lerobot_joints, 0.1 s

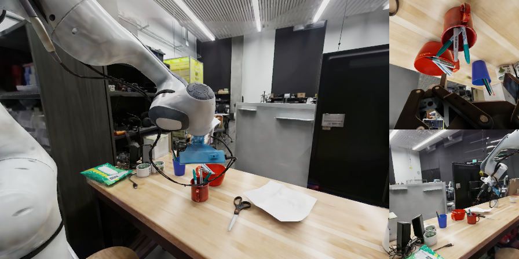R joints -17 -20 -2 -152 56 143 -98, 470 -81 200, 50 36 -79, -58 81 0, 88. Camera -35 -407 447, 82 54 -19, 55 -84 -1
{"j1.pos": -16.8, "j2.pos": -20.5, "j3.pos": -2.1, "j4.pos": -152.2, "j5.pos": 55.8, "j6.pos": 143.0, "j7.pos": -97.8, "grip.pos": 100}

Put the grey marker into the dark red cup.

{"done": true}
